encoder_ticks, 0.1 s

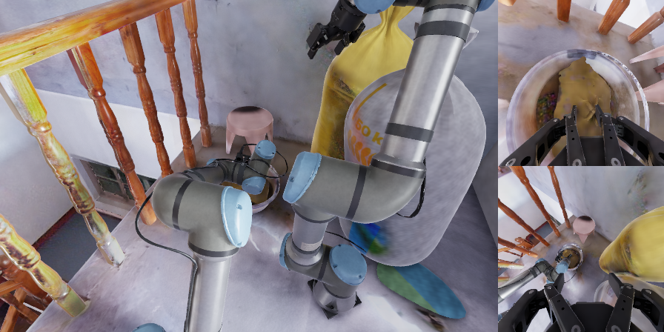R joints 46 -100 42 -50 -69 -43, 373 -354 722, 48 3 -88, 3 -100 -2, 87. L joints -128 -121 -90 -42 109 -90, 539 -180 117, 43 9 -90, 75 -59 30, 41. Camera -278 136 997, 69 -28 -67, -37 -93 0
2568,905,2522,1483,1258,1561,87,589,668,1020,1573,3286,1020,41

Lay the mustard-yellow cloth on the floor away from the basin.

2568,905,2522,1483,1258,1561,87,589,681,1033,1552,3286,1020,2
